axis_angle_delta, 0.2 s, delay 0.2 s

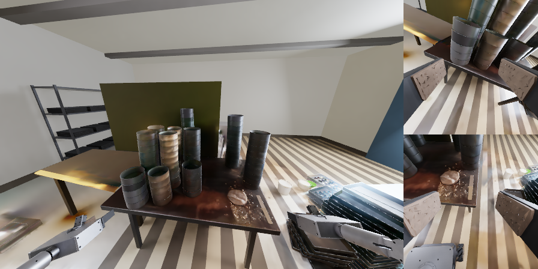R 433 -452 258, 77 -2 -64, -4 -100 -2, 78. L 437 431 262, 93 -2 -38, 10 -95 31, 78. Base. Head 0 17. Camera 65 -3 759, 95 -2 -30, -2 -100 0

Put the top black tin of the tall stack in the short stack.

right position: 0.0 0.0 0.0
left position: 0.0 0.0 0.0; rotation: -0.69 -0.72 -0.09 0.1
base: 1.8 0.1 2.3
